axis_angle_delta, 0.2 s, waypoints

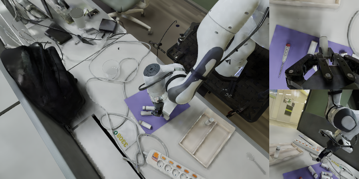R 521 -47 91, -6 31 -95, 99 16 -1, 22. Camera 835 95 983, -29 -35 -89, -75 66 -1

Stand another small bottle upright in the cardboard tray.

position: -0.5 2.8 1.4; rotation: -0.94 -0.32 0.08 9.9; gripper: 0.0
